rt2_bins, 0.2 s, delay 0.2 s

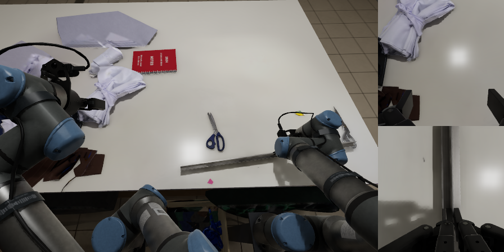R 338 -393 57, -3 27 -96, 99 13 0, 4. L 376 364 415, 47 -2 -88, -1 -100 1, 88. Camera -4 41 949, 49 -1 -87, -3 -100 0

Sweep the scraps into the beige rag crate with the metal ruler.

0 111 74 128 128 130 77 255 128 128 128 128 128 128 0
